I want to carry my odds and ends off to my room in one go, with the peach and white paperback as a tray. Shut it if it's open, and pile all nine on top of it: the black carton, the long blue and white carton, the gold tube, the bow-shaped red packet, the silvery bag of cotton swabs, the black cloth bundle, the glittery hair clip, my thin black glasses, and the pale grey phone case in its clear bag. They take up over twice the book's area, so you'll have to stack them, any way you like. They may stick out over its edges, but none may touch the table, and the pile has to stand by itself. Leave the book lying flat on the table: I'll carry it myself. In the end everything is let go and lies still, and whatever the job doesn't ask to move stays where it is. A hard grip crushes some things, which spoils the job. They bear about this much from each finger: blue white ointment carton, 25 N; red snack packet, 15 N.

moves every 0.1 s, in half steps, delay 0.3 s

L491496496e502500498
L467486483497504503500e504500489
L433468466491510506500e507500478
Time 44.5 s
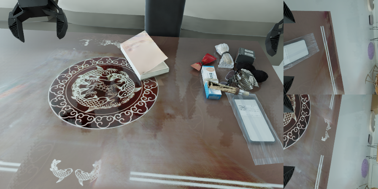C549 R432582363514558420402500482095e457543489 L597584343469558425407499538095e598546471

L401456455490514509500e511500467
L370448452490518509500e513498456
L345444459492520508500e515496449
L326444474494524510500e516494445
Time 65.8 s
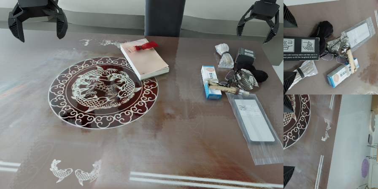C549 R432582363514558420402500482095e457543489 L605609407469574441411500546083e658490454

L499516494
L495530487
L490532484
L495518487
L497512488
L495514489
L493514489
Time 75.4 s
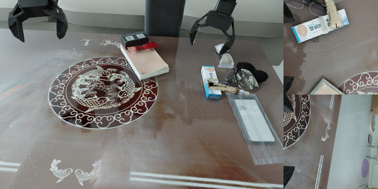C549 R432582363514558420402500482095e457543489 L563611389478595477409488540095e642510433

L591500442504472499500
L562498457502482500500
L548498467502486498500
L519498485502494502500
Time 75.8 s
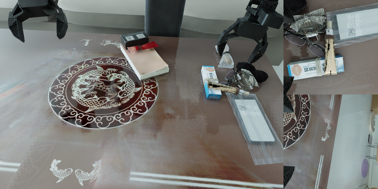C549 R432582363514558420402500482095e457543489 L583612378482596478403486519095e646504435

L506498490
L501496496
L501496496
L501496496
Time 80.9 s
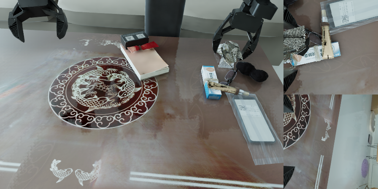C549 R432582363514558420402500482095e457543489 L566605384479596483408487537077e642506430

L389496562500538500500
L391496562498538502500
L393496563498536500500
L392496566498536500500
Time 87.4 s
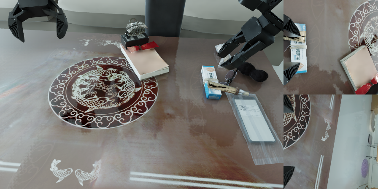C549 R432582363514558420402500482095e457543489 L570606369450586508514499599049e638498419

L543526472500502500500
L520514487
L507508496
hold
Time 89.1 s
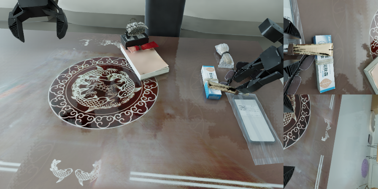C549 R432582363514558420402500482095e457543489 L580618361448585510518500598042e626509415

L497516503
L496516501
L494514501
L496512501
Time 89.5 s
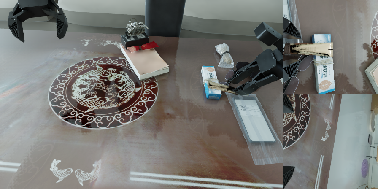C549 R432582363514558420402500482095e457543489 L578621361448585510518500598042e624511414

L500508500498500498494
L502504498498500498494
L502500500500502500488
L504500499500500500488
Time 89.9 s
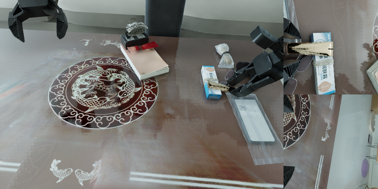C549 R432582363514558420402500482095e457543489 L577623362448585509518500598041e622513414

L502500500500500500488
L502500500500500500488
L504500499500500500488
L502500500500500500488
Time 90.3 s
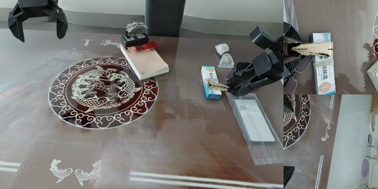C549 R432582363514558420402500482095e457543489 L577624362448585510519500598027e622513414

L500500502500500500489
L500500502500500500490
L500500500500500500494
L502502500500500500494
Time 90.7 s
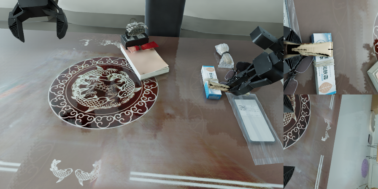C549 R432582363514558420402500482095e457543489 L577623362448585510519500598019e622513414

L502502500500500500494
L498500500500500500504
hold
hold
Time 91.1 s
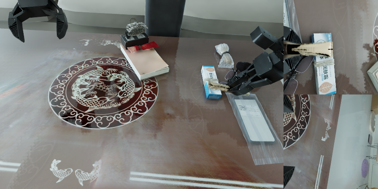C549 R432582363514558420402500482095e457543489 L578624361448585510519500598019e622513414

hold
hold
L498480500
L496462501
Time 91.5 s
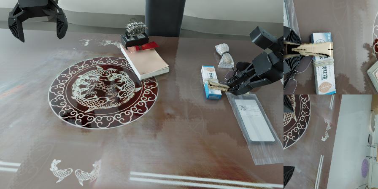C549 R432582363514558420402500482095e457543489 L577624362448585510519500598019e623512414

L488438503
L477428509500500500500
L450448524500492498500
L428472537499486496500
L405488561501484496500
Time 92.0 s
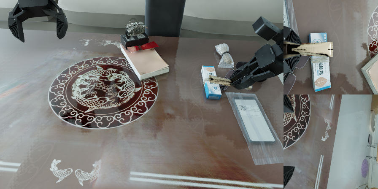C549 R432582363514558420402500482095e457543489 L576614363449586510518499598019e630505416

L396492565501480494500
L387494573503480493500
L385492571501482496500
L385494571501482496500
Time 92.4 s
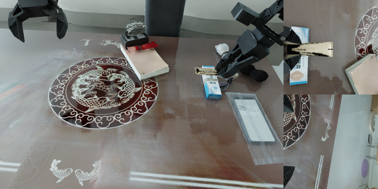C549 R432582363514558420402500482095e457543489 L560611372453588502502499600019e634501416

L389496570503480493500
L387496571503480495500
L389496570501480496500e427572504
L391498570503480493500e417580515
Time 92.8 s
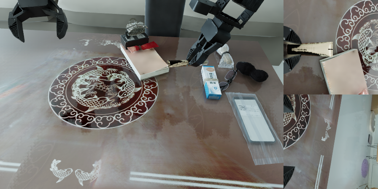C549 R432582363514558420402500482095e457543489 L539611386459591495486499599019e627508414

L389498572503478495500
L405498559503480497500
L420500553503484497500
L444500533502488498500
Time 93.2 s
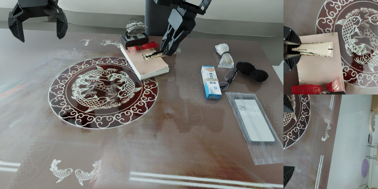C549 R432582363514558420402500482095e457543489 L516611399465593488470501595019e611520415

L459500528502492498500
L484502510
L491500506
hold
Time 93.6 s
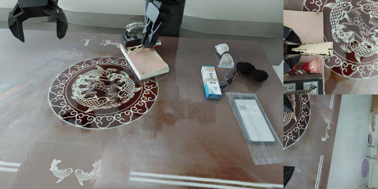C549 R432582363514558420402500482095e457543489 L504611406469594486461501592019e599529419

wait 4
L500514500
L500524500
L500526502
L498520502
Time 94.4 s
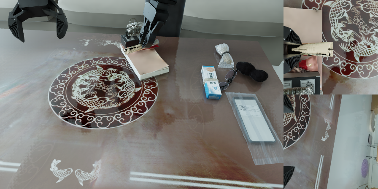C549 R432582363514558420402500482095e457543489 L503612407469594486461501592019e597530420

L498512502
L498510502
L498514500
L498516502
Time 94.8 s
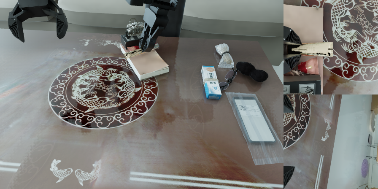C549 R432582363514558420402500482095e457543489 L504616407469594486461501592019e596531420

L498516502
L497512503
L498506502500500500514
L500504502500500500507
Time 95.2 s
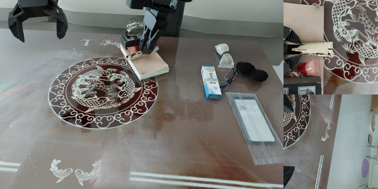C549 R432582363514558420402500482095e457543489 L504619407469594486461501592019e596531421

hold
hold
hold
hold
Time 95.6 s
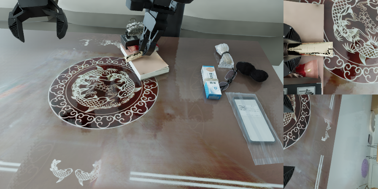C549 R432582363514558420402500482095e457543489 L503619407469594486461500592026e596531421

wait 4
L502478500
L506456499
L522440489500496502528
L540436479498492502528
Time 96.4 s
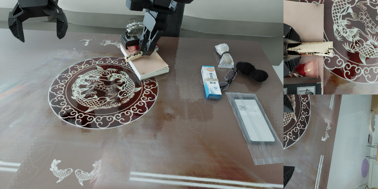C549 R432582363514558420402500482095e457543489 L504618408469594486461500592026e597531421

L574460465497486503521
L598482463497482505508
L621498462497478503500
L620496460495476505500
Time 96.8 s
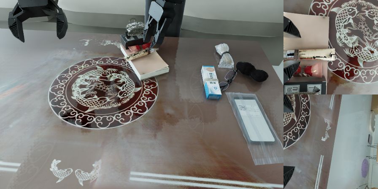C549 R432582363514558420402500482095e457543489 L512608404468594484456500590052e607528422

L622500460497476505500
L625504461497476503500
L622510460497478503500
L623518464498480502500
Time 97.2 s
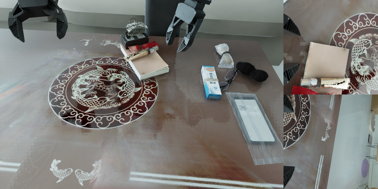C549 R432582363514558420402500482095e457543489 L538608396469592477441500581053e628520428

L623524462497480503500
L625532461496480501500
L611534466498482500500
L596530470498486500500
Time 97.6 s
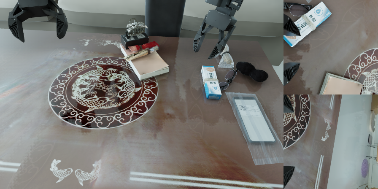C549 R432582363514558420402500482095e457543489 L562611388470591470430500571053e643511436

L569520478498490500500
L550516485500492500500
L523508493
L509500496
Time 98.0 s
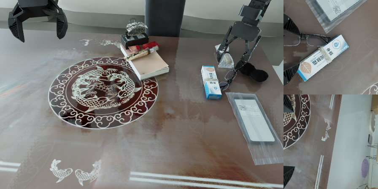C549 R432582363514558420402500482095e457543489 L582617382472590466423500563053e648506441

L499498496
L499498496
L499498496
L499498496
